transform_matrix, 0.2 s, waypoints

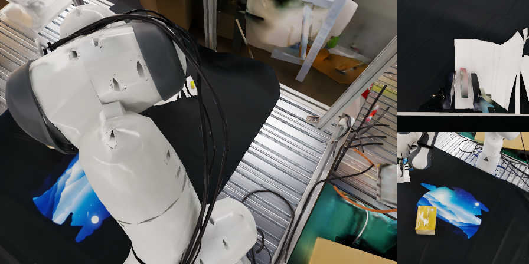R 373 430 15, 15 15 -98, 68 -73 0, 25. Camera 12 -28 859, 33 25 -91, 55 -83 -3
matrix: 0.716 0.681 0.155 0.373 0.665 -0.733 0.146 0.430 0.213 -0.002 -0.977 0.015; gripper: 0.025

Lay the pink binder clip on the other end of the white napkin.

matrix: 0.718 0.680 0.149 0.371 0.665 -0.733 0.144 0.429 0.207 -0.004 -0.978 0.047; gripper: 0.034
